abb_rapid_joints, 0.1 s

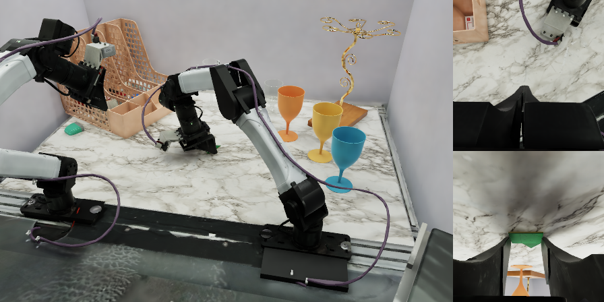R joints 51 144 121 -71 13 -74, 347 3 12, 11 -18 -98, 83 56 -1, 39. L joints -5 39 52 -55 19 15, 188 245 220, 67 -38 -64, -49 -87 2, 0. Camera -641 -243 687, 81 16 -56, 19 -98 0
T_ROB_R: MoveAbsJ [50.6,143.8,121.2,-70.8,13.0,-74.1], vmax, fine, tool0;
T_ROB_R: g_MoveTo 39.4;
T_ROB_L: MoveAbsJ [-5.5,38.7,51.7,-54.7,19.1,15.2], vmax, fine, tool0;
T_ROB_L: g_MoveTo 0.0;

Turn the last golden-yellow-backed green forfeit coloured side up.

T_ROB_R: MoveAbsJ [49.0,140.0,126.7,-77.9,-0.2,-73.2], vmax, fine, tool0;
T_ROB_R: g_MoveTo 34.5;
